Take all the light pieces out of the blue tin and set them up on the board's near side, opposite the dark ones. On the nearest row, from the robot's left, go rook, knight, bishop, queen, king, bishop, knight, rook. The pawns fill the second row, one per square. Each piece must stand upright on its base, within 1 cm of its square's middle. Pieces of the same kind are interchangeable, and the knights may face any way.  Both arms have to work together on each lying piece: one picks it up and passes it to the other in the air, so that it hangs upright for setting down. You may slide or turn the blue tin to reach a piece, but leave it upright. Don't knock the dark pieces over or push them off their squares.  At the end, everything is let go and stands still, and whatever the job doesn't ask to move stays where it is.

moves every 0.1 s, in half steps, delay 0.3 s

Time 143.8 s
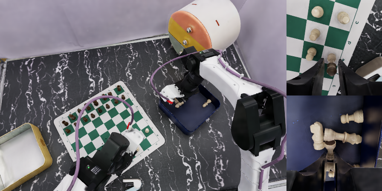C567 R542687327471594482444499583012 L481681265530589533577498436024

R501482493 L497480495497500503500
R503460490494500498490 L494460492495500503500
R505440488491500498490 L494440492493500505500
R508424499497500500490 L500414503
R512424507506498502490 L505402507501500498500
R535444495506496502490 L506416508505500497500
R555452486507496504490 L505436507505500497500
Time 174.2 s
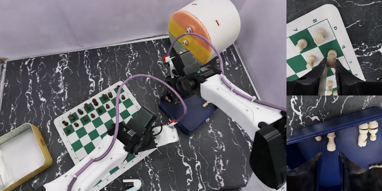C567 R535678324485593534591500541029 L503681279541591508519500402015

R496534507502502501500 L510482503505502494490
R499532504 L510486503507502495490
R503530497498502499500 L511490506507502495490
R501518498 L506494502
R500508503 L504498501
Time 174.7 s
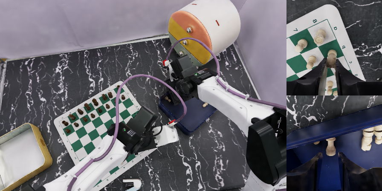C567 R535683323486594532591500541029 L503681279542590508519500402015

R500504503 L504498501
L504498501
L504498501
L504498501
hold
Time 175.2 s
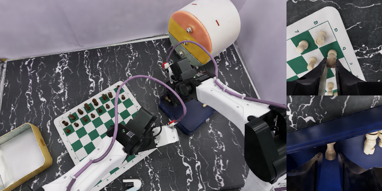C567 R535686323486594531591500541029 L503681279543590509519501402015

hold
hold
hold
hold
hold
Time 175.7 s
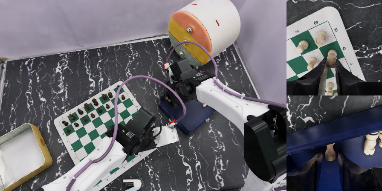C567 R535687323487594531592499540029 L503681279543590510519502402015

hold
hold
L494502495
L494502492495498503490
L494502492495498503490
R499498502502500501471 L494502492495498503514
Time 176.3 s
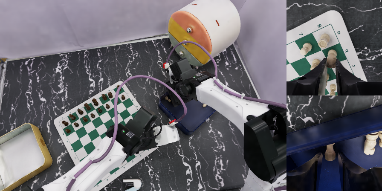C567 R535687323487594531592499540029 L504681280545589512518504402015

R499498502502500501471 L495502493496498502513
R499498502502500501482 L497500497497498503512
R500500500500500500484
R500498500500500500484
R500498500500500500484 L502498504
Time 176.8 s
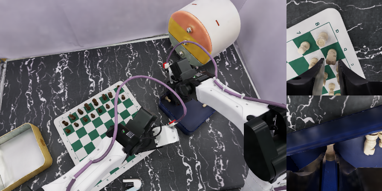C567 R535687323487594531592499540016 L504681279544589510518503402024

R503492497 L502492504
R504484495497500500490 L503484505499500502500
R513460485494500498490 L500464503
R523434475491500498490 L499446502495500503500
R533398463491498498490 L503434503497504497500
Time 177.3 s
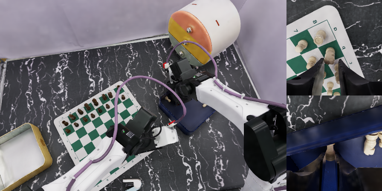C567 R535687323487594531592499540016 L503681279543590509518501402024

R539364452493498499490 L508422506498506490500
R539338452 L515424513499516476524
R538330456500498503490 L523422516496524463524
R522356461502484510490 L520426526495528452517
R507384459503468518490 L519430531496530445500
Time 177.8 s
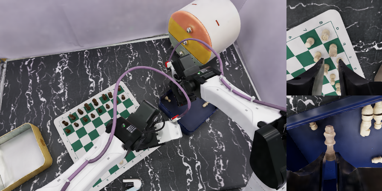C567 R538676318489596527592499540016 L505672280544590508517500402027

R482426459507444529490 L519438531497532443500
R461450463514426540490 L521444528497532443500
R447470464523416547490 L524444530499532442500
R440486463529412553490 L523450532497530443500
R437490466538414554490 L520462532496528442500
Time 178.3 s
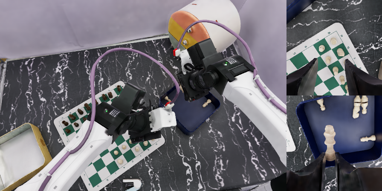C567 R539654315477592531586504551016 L506660287565576501506496400046

R434486470546416558490 L517464532494528444500
R435478472554420560490 L517462532496526442500
R435472472560424562490 L518454538500524440500
R442472476560436559490 L518464538502518447500
R451476475555446556490 L520474545508514452500
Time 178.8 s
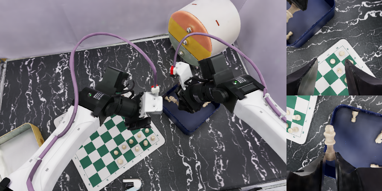C567 R531658307442578523553515584016 L508650294584553492493496400046

R466484475538462542490 L534490538509510464500
R482492475526474529490 L546502530507508469500
R488484483518482520490 L553522515502506478500
R495480488511488515490 L558542501497504487500
R496476492510490513490 L554556488492506494500
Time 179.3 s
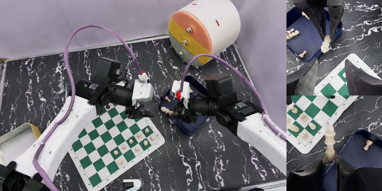C567 R524662301419556517524505597016 L510645302594532488487502401046

R496478492507490511490 L548560482490506497500
R498480490505492509490 L529552487491504498500
R499482489505492509490 L515548491490504500500
R500486490505494507490 L506540499493502499500
R501490493503496505490 L503536500494502501500
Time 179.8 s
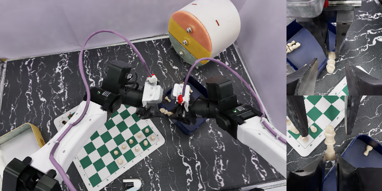C567 R523661300416552517520501598016 L520648301595527486484504401046

R498496496 L503532500
L501530498
R500504500 L501530498
R502504501 L501528498
R502504501 L501528498
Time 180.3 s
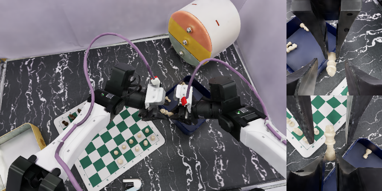C567 R523659299414548516517500598017 L521650300595527485484502401046

R502504501 L500522497
R502504501 L501510496
R502504501
L501494498
R502504501 L500494497
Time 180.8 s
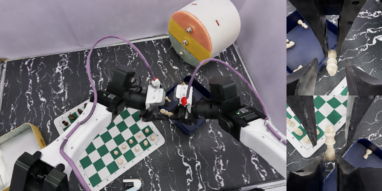C567 R523659299413548515517500598017 L521654300595527485484500401046

L500494497
L500496497
L500496497
L500496500
hold
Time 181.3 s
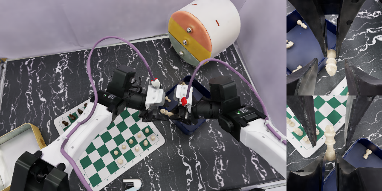C567 R523659299413548515517500598017 L521654300595527484483500401046

L500496500
L500496500
L500496500500500500460
L500496500500500500460
L500496500500500500464
L500496500500500500486
L500496500500500500486
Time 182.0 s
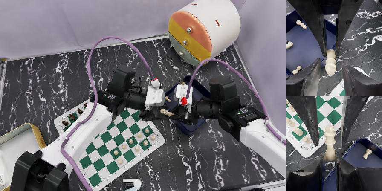C567 R523659299413548515517500598017 L521654300595526484483500401026

L500496500500500500486
R500502500498500499517 L500496500
R500502500498500499517
R500502500498500499516
hold
L500496500
L500496500
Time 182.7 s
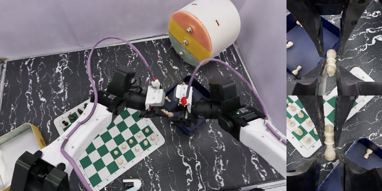C567 R523659299414548515517500598031 L521654300595526484483500401015

R500496500 L502496501
R507494495 L490490500
R512490492500498497500 L478486498499500502490
R536494488503490484500 L450488482490496515490
R554496485508484471500 L423490468483492530490
R577498501521472450500 L404498460492480553490
R592510511530462432500 L395508458503470575490
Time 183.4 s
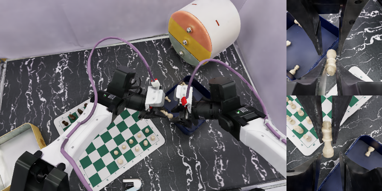C567 R525661298415550514518502598032 L520655299595527482483497402015

R599520521532454423490 L393524441505460589490
R603534525529450418490 L389548427500450598490
R606536528522446417493 L389568414496442600490
R606530532519444417500 L391574416495434597490
R604522534516442420500 L404572424500440582490
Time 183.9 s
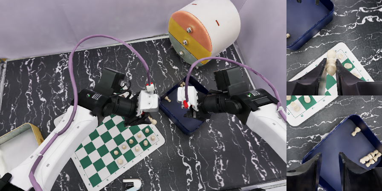C567 R537659303431571512501484599027 L506653292584554493498491400015

R604520534512442419500 L418568433507446568490
R601518541509440422500 L445570460510462544490
R597514551509440422500 L468574482514474527490
R578528543502452437500 L478566505510482516490
R562538528497464451500 L480556509508488512490
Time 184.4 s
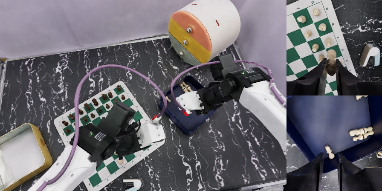C567 R553664312467594507462480590023 L493664271549587507526493404015

R540554517497478469500 L484534513508490509490
R524562517500486482500 L487526513506492508490
R515554507500492490500 L487520513505492507490
R512552492495494493500 L488518511505494507490
R510534488494496495500 L487518510504494508490
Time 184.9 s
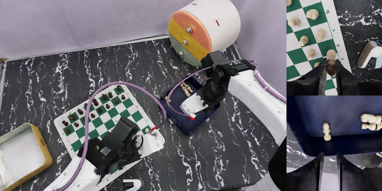C567 R564671320495600504438494578023 L490673267542590511532496405015

R509520489494498495500 L487518510504494508490
R508512491495498496500 L488516508504494508490
R508512491495498496500 L491514505501496506490
R508510491495498496500 L495512503
R508510491495498496500 L497508500
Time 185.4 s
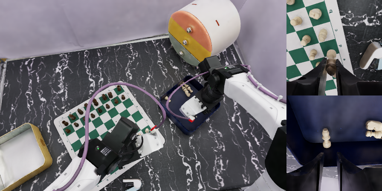C567 R565677320497600504436495577023 L490673268541590513533498406015

R506510489495498496500
R506510489
R504506493
R501502496
hold
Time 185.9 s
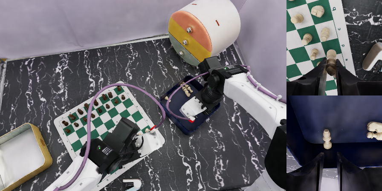C567 R565678320498600503435497576023 L489675269538591514535500406015

hold
R500506500 L503504503501500496490
R500514500 L506510505501500493490
R500520497 L504518501501500493490
R499526494497498500500 L503522500498500493490
R500516497 L504516498497502495490
R497508503 L507508501497502495490
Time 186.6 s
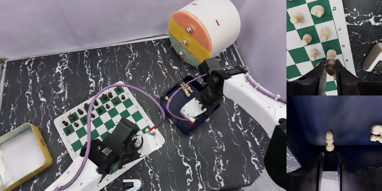C567 R565680319499600501435498576023 L488676269538591514535500406015

R498502506 L509502502
R496500507 L507498501
R498500506 L507498501
R498500506 L506498502
R498504506 L507502504
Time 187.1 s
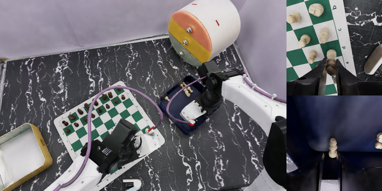C567 R566682318500600499435500576023 L488679269539591513535499406015

R496508507504500501500 L506504505501502496490
R498520509 L505508504
R498530509 L503508500501500498490
R499530504 L500508497
R500526500500500500500 L498508496
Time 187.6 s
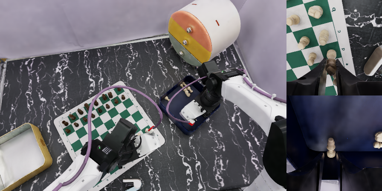C567 R566683318499600501435499576023 L489679269541590513535497406015

R498512499 L500504497
R499504502 L500504497
L498504496
L498504496
L498504496
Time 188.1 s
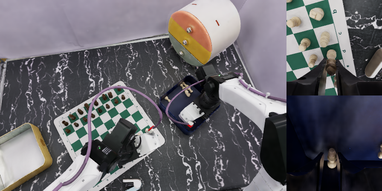C567 R566688318499600500435499576023 L489680269542590513535498406015

L500504497
hold
hold
hold
hold
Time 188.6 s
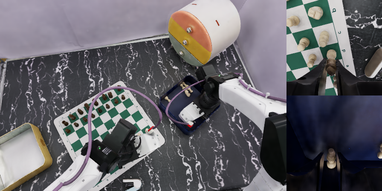C567 R566688318499600501435499576023 L489680269541590513535497406015

R500498500500500500477 L500500500500500500514
R500498500500500500477 L500500500500502500514
R500498500500500500485 L500500500500500500513
R500498500500500500487
R500498500500500500487
R500498500500500500487
hold
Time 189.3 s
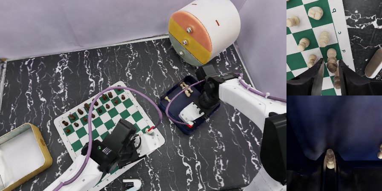C567 R566688318499600501435499576014 L489681269541590513535497406025

R498494499 L498492499499500502500
R497488497498500499490 L500484497497502503500
R487476500 L497460495496502505500
R478464505500502500490 L494436492492500506500
R467464506 L499410502497500503500
R457470506 L502398504
R458490501504502501490 L503408505504500498500
R462504505506500502490 L505418507508500496500
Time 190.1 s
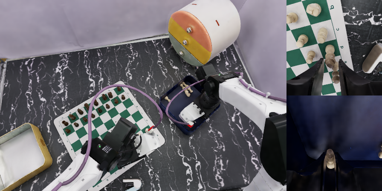C567 R565687318499600500435500576014 L488677268539591510535495407025

R476510507504502501490 L502438504508500496500
R487514503502502501490 L500452503505500497500
R491514498 L497462503505500497500
R493512496 L499464504505500497500
R493510496498502499517 L502464504508500496500
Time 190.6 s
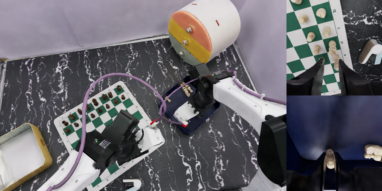C567 R560686319499600502434498575014 L490668270540591511535495407025

R494508498500502500517 L505464504508500496500
R493508496500502500515 L503466505508500496500
R491508498 L502474507505500497500
R493506499 L499488504
R494504501
